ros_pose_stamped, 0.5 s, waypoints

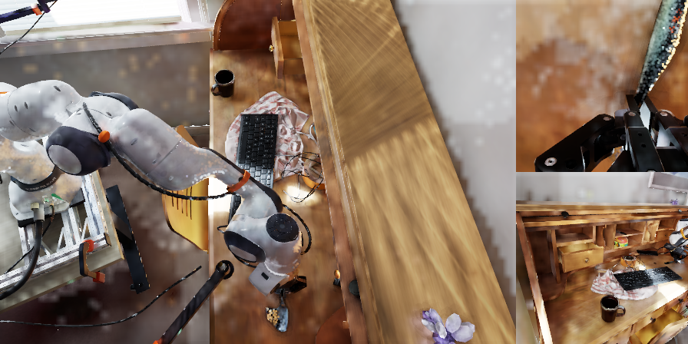R 499 -615 15, -8 -26 -96, 89 -44 5, 10. Camera 391 -693 1015, 19 41 -89, 90 -44 -1
pose: {position: {x: 0.4986, y: -0.6145, z: 0.0149}, orientation: {x: 0.844, y: 0.519, z: -0.103, w: 0.093}}
gripper: {position: 0.0101}

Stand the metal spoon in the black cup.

pose: {position: {x: 0.4799, y: -0.5748, z: 0.0762}, orientation: {x: 0.836, y: 0.528, z: -0.119, w: 0.089}}
gripper: {position: 0.0000}
